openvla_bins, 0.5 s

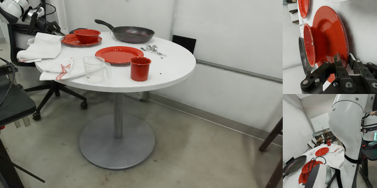R -504 -363 1166, 82 49 29, -57 70 43, 23. Camera 357, 7 -85 -52

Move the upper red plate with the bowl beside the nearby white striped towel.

128 127 128 127 128 127 70
